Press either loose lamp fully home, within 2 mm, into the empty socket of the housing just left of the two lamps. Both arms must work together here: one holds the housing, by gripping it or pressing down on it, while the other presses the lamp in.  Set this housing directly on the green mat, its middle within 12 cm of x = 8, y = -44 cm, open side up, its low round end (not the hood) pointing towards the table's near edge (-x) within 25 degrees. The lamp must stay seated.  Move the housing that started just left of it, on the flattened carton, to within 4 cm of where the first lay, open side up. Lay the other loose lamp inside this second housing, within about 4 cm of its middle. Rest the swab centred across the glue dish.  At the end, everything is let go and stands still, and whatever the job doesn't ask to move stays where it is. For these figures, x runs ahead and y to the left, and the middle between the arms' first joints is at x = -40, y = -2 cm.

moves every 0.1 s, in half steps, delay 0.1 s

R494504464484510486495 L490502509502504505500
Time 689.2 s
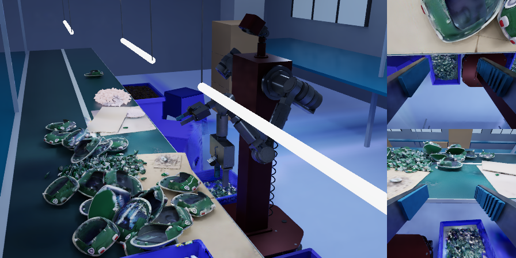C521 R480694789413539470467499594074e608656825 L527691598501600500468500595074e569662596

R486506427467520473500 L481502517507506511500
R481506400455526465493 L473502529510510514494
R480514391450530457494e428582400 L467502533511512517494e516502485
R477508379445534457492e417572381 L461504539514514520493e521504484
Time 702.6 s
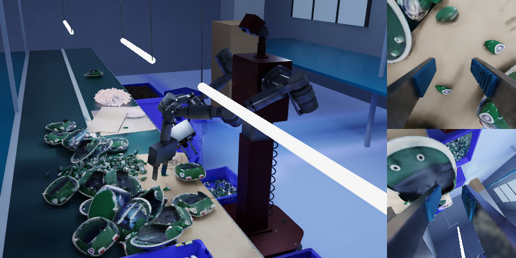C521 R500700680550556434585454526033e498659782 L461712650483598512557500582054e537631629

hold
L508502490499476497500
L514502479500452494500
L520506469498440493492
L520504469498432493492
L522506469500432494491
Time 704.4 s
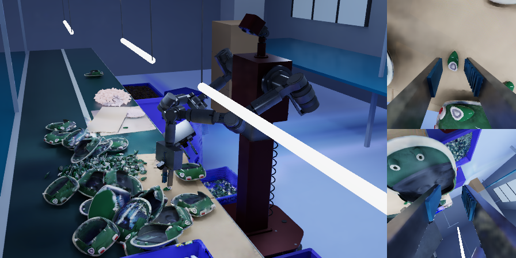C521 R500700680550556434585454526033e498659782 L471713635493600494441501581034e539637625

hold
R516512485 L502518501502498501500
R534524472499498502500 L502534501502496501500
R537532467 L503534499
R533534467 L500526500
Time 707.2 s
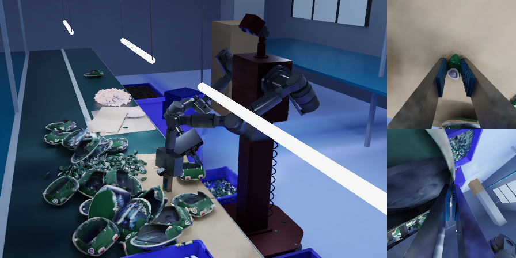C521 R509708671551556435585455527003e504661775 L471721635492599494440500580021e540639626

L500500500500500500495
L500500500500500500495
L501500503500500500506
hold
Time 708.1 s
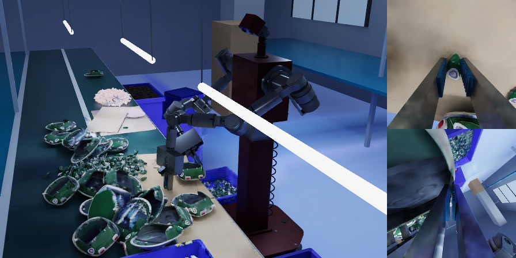C521 R509708671551556435585455527003e504661775 L472717635492600495442499581021e541640624

L512444515499564515500
L520454516499570515500
L515452516498572516500
L519458519496572516500
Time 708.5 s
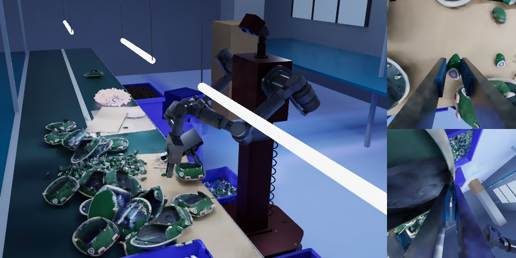C521 R509708671551556435585455527003e504661775 L473704639479598502485495599021e546644612

Re490492503 L519462524496572518500
Re490492505 L522474529493570521500e530532475
L526482533487568523500e533542484
R484480509500508500498 L530492536484564526500
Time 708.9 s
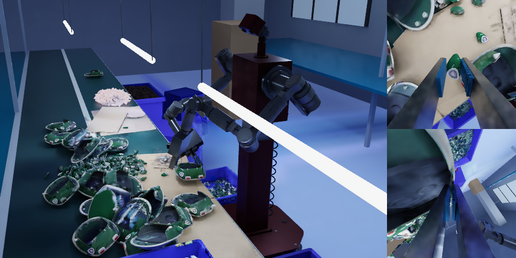C521 R509708671551556435585455527003e502661777 L478697645469594511540502592021e552648604

R467460520500516500498 L533498539483564530500
R451472531500522500498 L534502542483566530500e546546485
R445486535500526500498 L533500544483566530500e547552493
R442494537500528500498 L533500544483564530500
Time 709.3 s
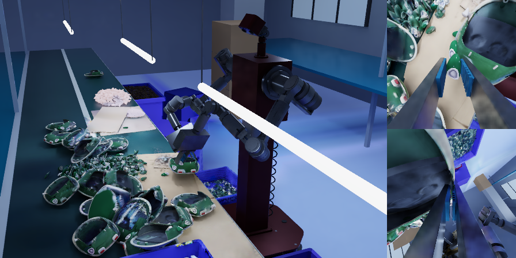C521 R501703676542556429588454515003e501663786 L485696654456588519576525559021e560656599

R442496537500528500498 L533500544482564532500
R445498535500526500498 L535500544482566532500e545532486
R449498535500524500498 L535500544480566531500e544536495
R474500518500512500498 L531498539484554528500
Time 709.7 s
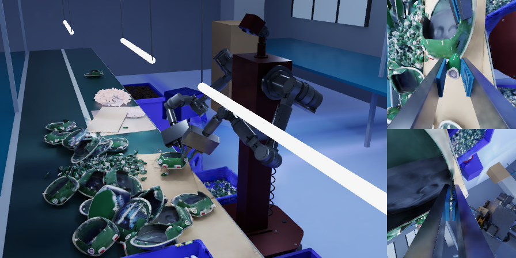C521 R488701683526556422589454496003e501666797 L492696664449580532586550511021e569662596

R498502506 L526494535484546528500
R506500500 L499508527488530521500e517526517
R507500498 L471520522494516511500e509536541
R505502498 L478512513499506504500
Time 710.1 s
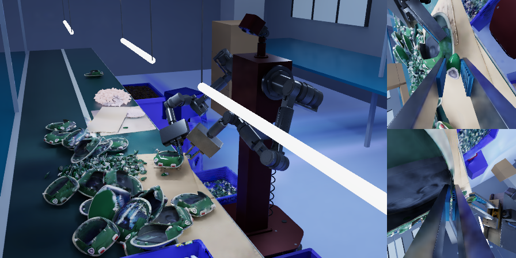C521 R485702685522557421589455493003e501667800 L493697670446574539574564481021e574665595

R504500499 L497502503
hold
hold
hold
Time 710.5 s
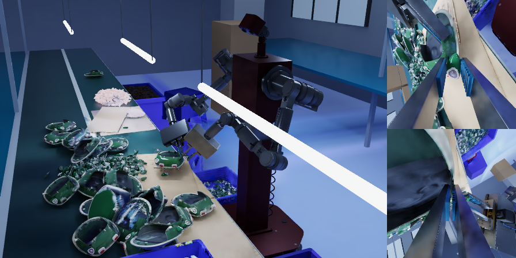C521 R486702685523557421589454494003e501667800 L492697671446574540573565480021e574668599

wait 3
L497508501501500503500
L495514502503500503500
L496516505505502504500e529532527
L496518505505502504500e533538533
L497510501
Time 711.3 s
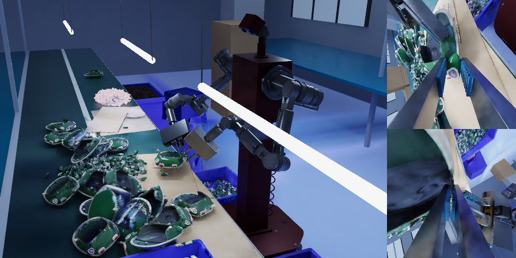C521 R486702685524557421589454494003e501667800 L491700672444571542571567481021e578671601

hold
hold
hold
L491500501
L485502501501500503500
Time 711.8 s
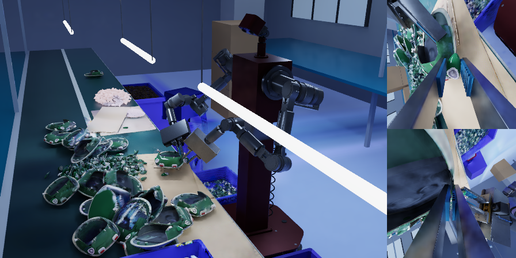C521 R486702685524557421589454494003e501667800 L491701672444571543571568482021e579674603

L485504501e505514523
L489506502e504516529
L488506504
L488506504
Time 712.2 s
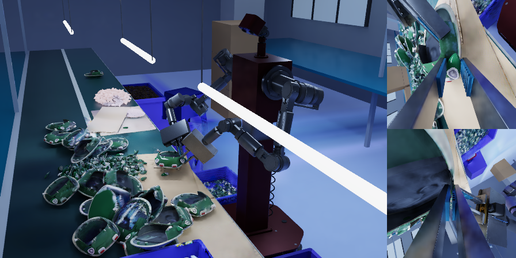C521 R486702685523557421589454494003e501667800 L488702673443570544571568482021e579675606

L488506504
L488506504e499508521
L488506504e499510525
L486506503
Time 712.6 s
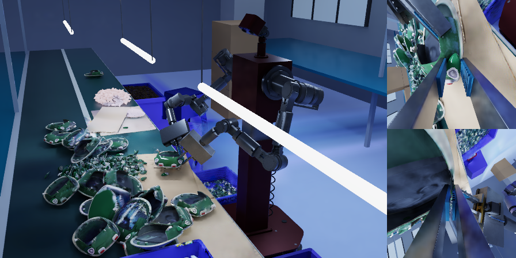C521 R486702685523556421589454493003e501667800 L485704674443570544570569482021e578676609

L493504502
hold
hold
hold
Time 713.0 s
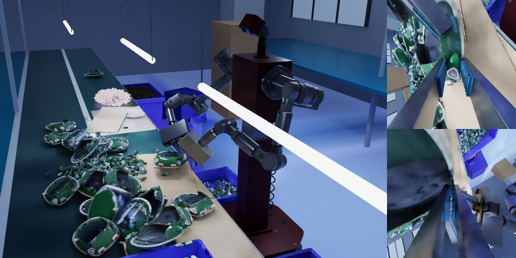C521 R485702685523557421589454493003e501667800 L484704674443570544571568482021e578676611

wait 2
L503498499
L504496499
L504498499500500500523
L504498499500500500523
L511490493500500500508
L517480487e511504500
